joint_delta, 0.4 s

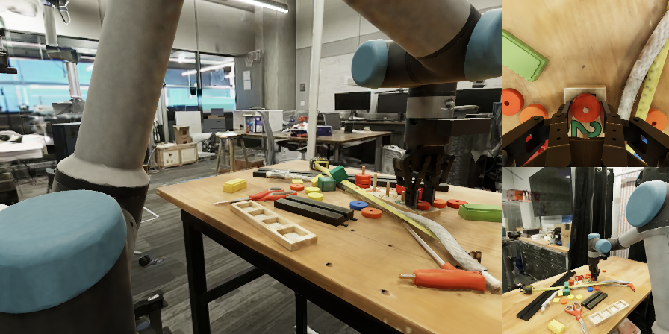R joints -203 -72 100 -118 -90 87, 585 -97 34, 0 0 -100, -94 34 0, 33. Camera -15 -306 218, 62 76 -21, 77 -64 -2

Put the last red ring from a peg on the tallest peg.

R501491488521500501467
